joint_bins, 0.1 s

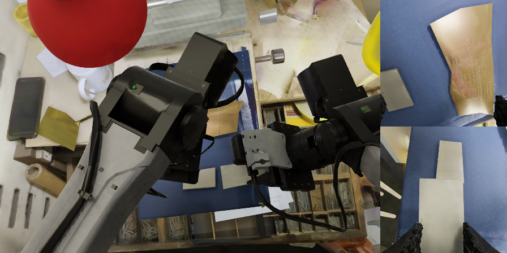R joints 19 100 80 -61 -43 -77, 291 -6 164, -11 68 -72, 99 16 -1, 35. L joints -27 102 101 -80 -13 -109, 336 108 206, 23 14 -96, 97 -13 21, 93. Camera 168 10 710, 35 16 -92, 5 -99 -15

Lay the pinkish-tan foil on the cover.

128 130 131 127 128 129 85 130 122 125 127 129 131 254
